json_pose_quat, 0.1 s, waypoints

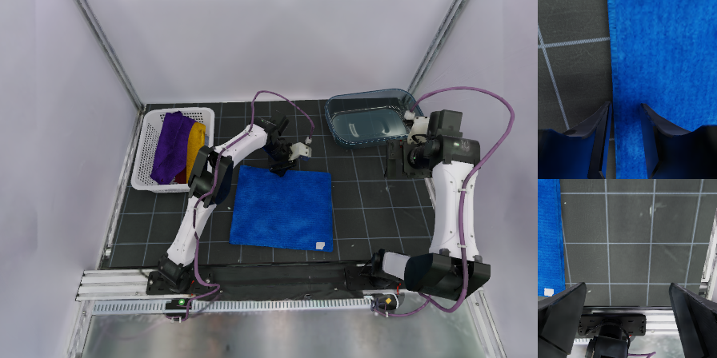R 239 -353 240, 49 0 -87, 0 -100 1, 86. L 391 -28 20, -11 -50 -86, -99 11 6, 30. Camera -179 24 954, 50 0 -87, -2 -100 -1
{"right": {"position": [0.239, -0.353, 0.240], "rotation": [0.002, 0.967, 0.001, 0.255], "gripper": 0.086}, "left": {"position": [0.391, -0.028, 0.020], "rotation": [0.216, 0.648, -0.713, 0.156], "gripper": 0.030}}

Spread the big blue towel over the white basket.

{"right": {"position": [0.238, -0.354, 0.240], "rotation": [0.003, 0.967, 0.002, 0.253]}, "left": {"rotation": [0.216, 0.649, -0.713, 0.155], "gripper": 0.000}}
